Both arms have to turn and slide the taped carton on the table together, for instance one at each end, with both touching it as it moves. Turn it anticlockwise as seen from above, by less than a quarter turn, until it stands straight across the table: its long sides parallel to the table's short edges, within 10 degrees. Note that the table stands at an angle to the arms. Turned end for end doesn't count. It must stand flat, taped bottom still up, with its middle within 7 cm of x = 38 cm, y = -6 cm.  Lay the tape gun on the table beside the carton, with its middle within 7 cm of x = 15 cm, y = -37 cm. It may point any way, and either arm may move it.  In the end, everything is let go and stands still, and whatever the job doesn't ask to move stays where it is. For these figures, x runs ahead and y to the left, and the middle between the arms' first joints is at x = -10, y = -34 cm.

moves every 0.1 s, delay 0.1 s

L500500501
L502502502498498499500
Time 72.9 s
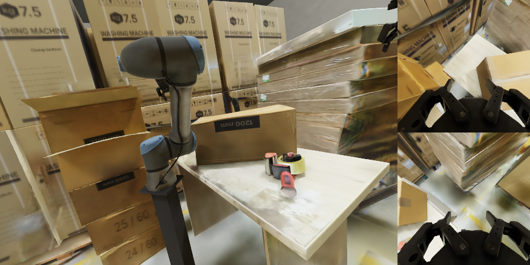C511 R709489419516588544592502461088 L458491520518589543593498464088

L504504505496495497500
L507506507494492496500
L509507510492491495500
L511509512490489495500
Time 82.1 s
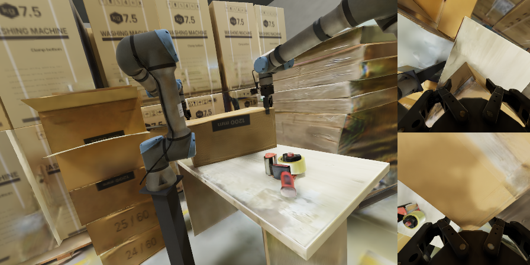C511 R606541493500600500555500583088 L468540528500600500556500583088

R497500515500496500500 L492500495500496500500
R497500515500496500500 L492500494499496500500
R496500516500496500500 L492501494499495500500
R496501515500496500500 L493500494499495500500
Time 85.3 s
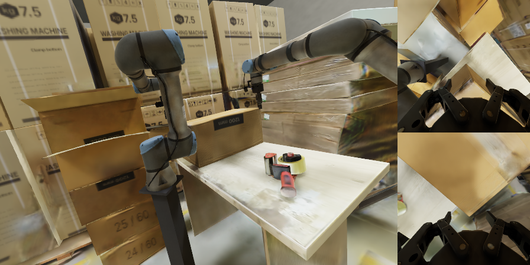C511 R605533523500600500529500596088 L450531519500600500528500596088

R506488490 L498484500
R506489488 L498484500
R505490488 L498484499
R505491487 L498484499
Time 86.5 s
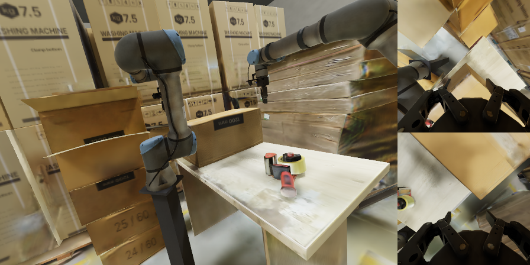C511 R610526512500600500529500596088 L449516520500600500528500596088

R501496493 L499493499
R501496493 L499494499
R501496494 L499495499
R500497497 L499496500
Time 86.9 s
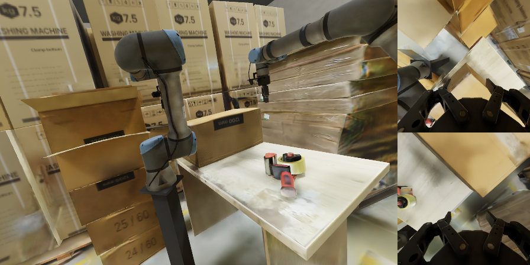C511 R610525510500600500529500596088 L449514520500600500528500596088

R500497497 L499497500
R500497497 L499496500
R500497496 L499496499
R500498496 L500496499
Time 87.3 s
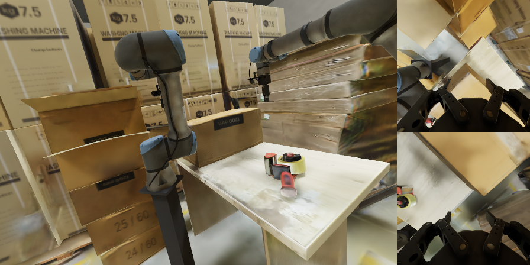C511 R611524509500600500529500596088 L449513520500600500528500596088

R500497496 L500497500
R500497497 L500496500
R499497497 L500497500
R499498497 L500497499
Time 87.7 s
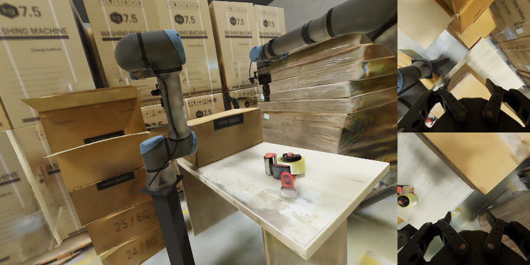C511 R611524508500600500529500596088 L449512520500600500528500596088

R500498497 L499498499
R500498497 L499498499
R500498497 L499497500
R500497497 L500497500
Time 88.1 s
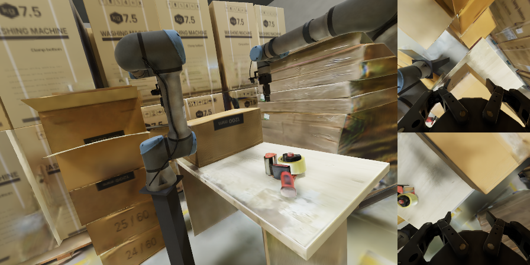C511 R611523507500600500529500596088 L448511520500600500528500596088

R500497497 L500497500
R500497497 L500497499
R500498497 L500497499
R499498498 L500498499
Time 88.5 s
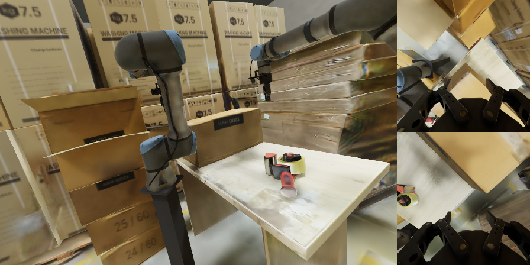C511 R612523506500600500529500596088 L448510520500600500528500596088

R499499498
R499499499
hold
hold
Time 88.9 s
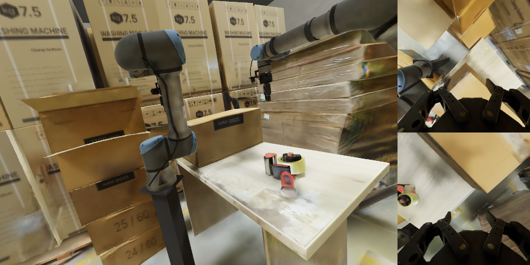C511 R612523505500600500529500596088 L448509520500600500528500596088

hold
R495501496500498500500
R481506486500494500500
R463515471500489500500
R446523454500483500500
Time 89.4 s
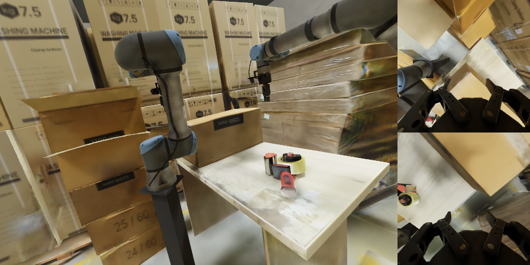C511 R605525501500600500522500597088 L448509520500600500528500596088

R436530438500478500500
R433535422500474500500
R436540410500472500500
R444543401500471500500
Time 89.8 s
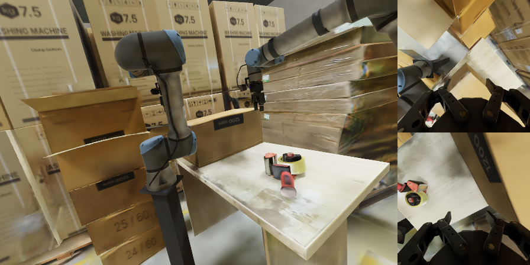C511 R581537474500600500492500600088 L448509520500600500528500596088

R454545397500470500500
R468545397500471500500
R480543402500472500500
R492539413500475500500
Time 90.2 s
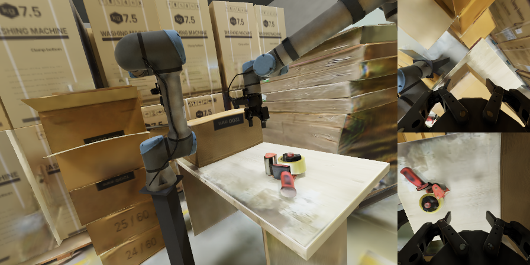C511 R568553437500600500456500590088 L448509520500600500528500596088

R499533428500479500500
R504526446500484500500
R503516467500490500500
R502507486500496500500
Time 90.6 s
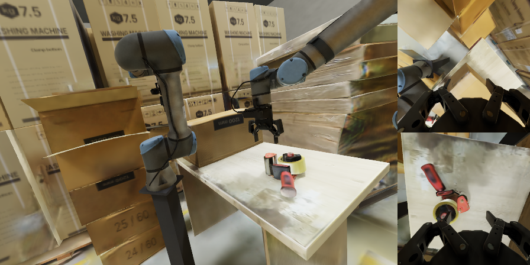C511 R568563415500600500437500578088 L448509520500600500528500596088

R501502497
hold
hold
hold
R502507500500499499482
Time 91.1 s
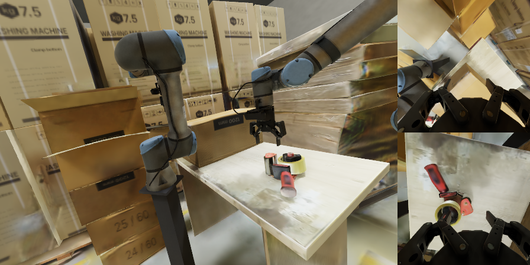C511 R568564414500600500437500577088 L448509520500600500528500596088

R502513500500499499482
R503517500500499499484
R502515500
R502515500
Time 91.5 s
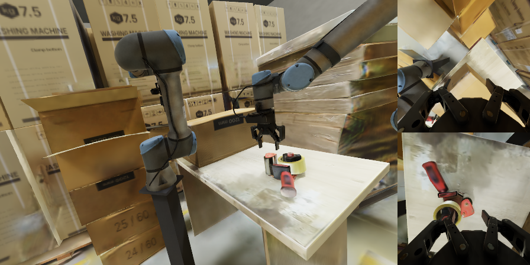C511 R568568414500600500436500577070 L448509520500600500528500596088

R501517500
R502518500
R502516500
R501514500
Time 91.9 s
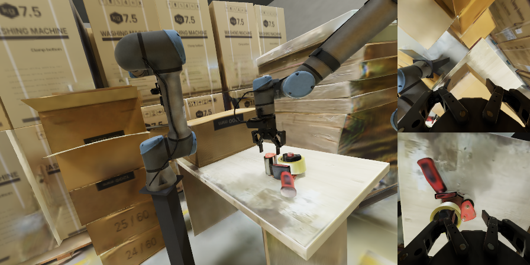C511 R569574414500600500436500577070 L448509520500600500528500596088

R501512501
R501508501500500500460
R501504501500500500460
R501502500500500500460
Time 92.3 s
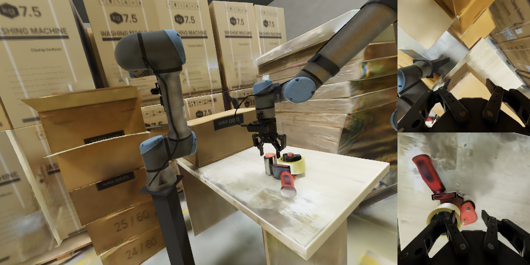C511 R569577414500600500436500577052 L448509520500600500528500596088

R501501500500500500460
R501501500500500500460
R501501500500500500460
R501501500500500499460
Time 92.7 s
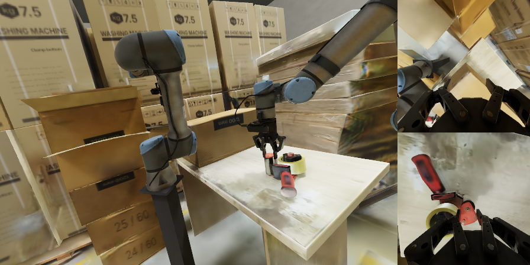C511 R569577414500600500436500577044 L448509520500600500528500596088

hold
hold
hold
hold
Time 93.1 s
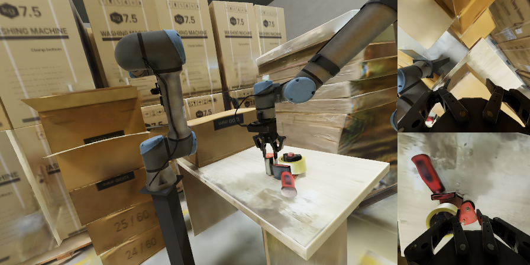C511 R569577414500600500436500577044 L448509520500600500528500596088

R500496500
R500491500
R500485500
R499482500
R499482500
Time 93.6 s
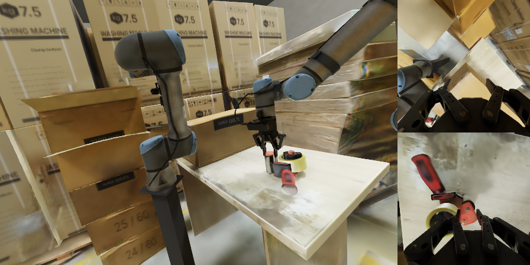C511 R569573414501600500436501577044 L448509520500600500528500596088

R499483500
R498482500
R498482500
R498488501
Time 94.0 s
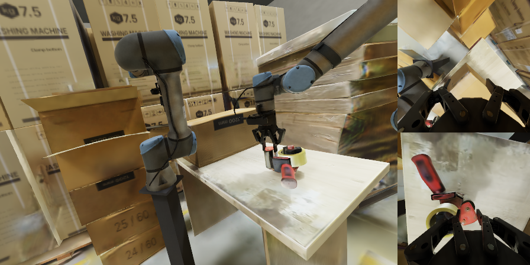C511 R569567414501600500436500577044 L448509520500600500528500596088

R499495501
R500498500
R500498500
hold
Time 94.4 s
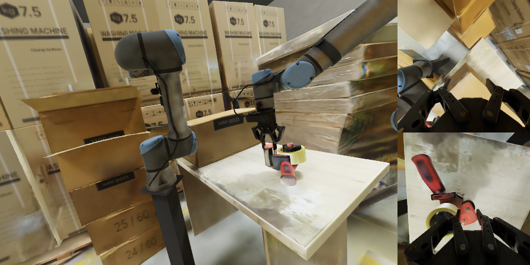C511 R569566414501600500436500577044 L448509520500600500528500596088

hold
hold
R497500513
R491503545
R489509586
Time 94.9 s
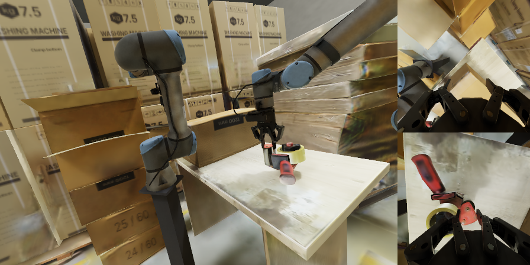C511 R568566419500600500436500577044 L448509520500600500528500596088

R496517614
R507522614
R512519583
R508511538
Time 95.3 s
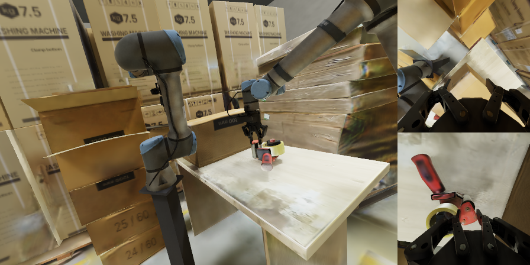C511 R568572458500600500436500577044 L448509520500600500528500596088

R503504509
hold
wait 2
R500506500
R500510500
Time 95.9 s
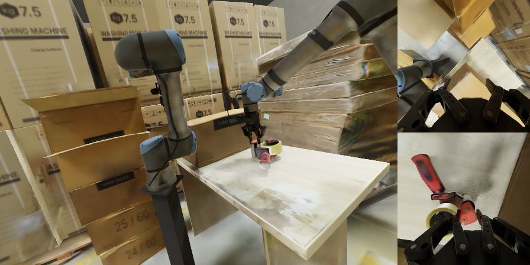C511 R569573461501600500436500577044 L448509520500600500528500596088

R500511500
R500509500
R500505500
R500503500
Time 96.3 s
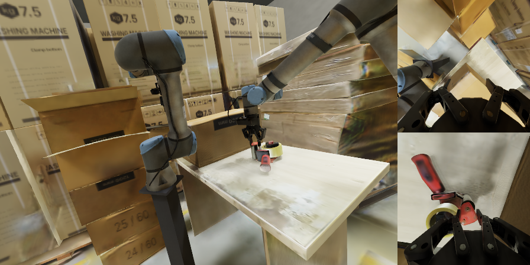C511 R569576461501600500436500577044 L448509520500600500528500596088

R500501500500500501540
R500500500500500501540
R500500500500500500540
R501499500500500500535
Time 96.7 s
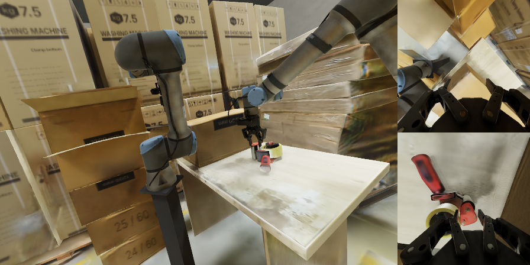C511 R569577460500600500436500577066 L448509520500600500528500596088

R500492500500500500522
R500487500500500500509
R500489500
R500489500
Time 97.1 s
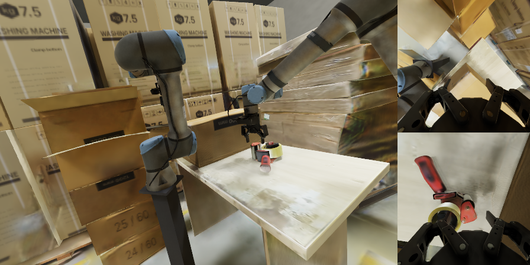C511 R569574461500600500436500577088 L448509520500600500528500596088

R500487500
R499482500
R499482500
R499483500
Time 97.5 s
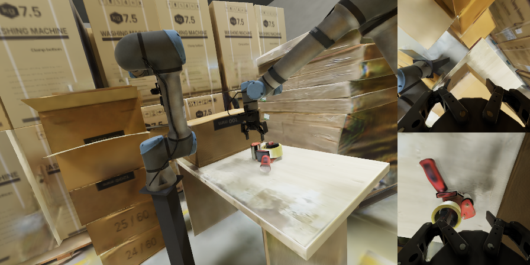C511 R569569460500600500436500577088 L448509520500600500528500596088

R500483500
R499483500
R499483500
R499483500
